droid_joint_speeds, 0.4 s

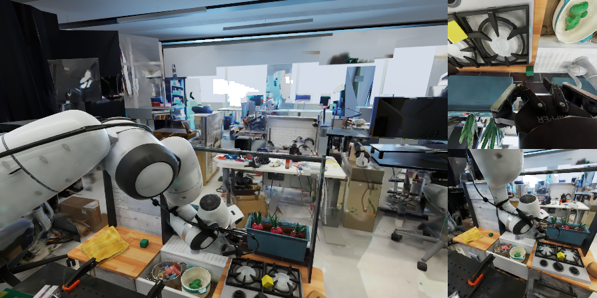R joints -33 62 16 -99 -1 190 -32, 706 -212 209, 53 -1 -85, -6 100 -5, 53. Camera -38 -477 840, 90 36 -26, 37 -93 0

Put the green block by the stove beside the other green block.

[0.07, 0.22, -0.03, 0.29, 0.00, -0.06, 0.00, 0.41]
